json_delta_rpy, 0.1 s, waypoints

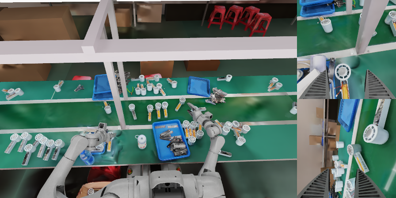R 663 -301 153, 88 29 -38, -36 -12 -93, 64. L 433 364 140, 55 -7 -83, -15 -99 -1, 92. Camera -121 78 1242, 63 -2 -78, -2 -100 1

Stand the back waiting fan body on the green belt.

{"right": {"position": {"x": 0.1, "y": -0.5, "z": 0.0}, "rotation": {"roll": 0.0, "pitch": 0.0, "yaw": 0.1}}, "left": {"position": {"x": 3.8, "y": 5.9, "z": -0.2}, "rotation": {"roll": 0.0, "pitch": 0.0, "yaw": -0.1}}}
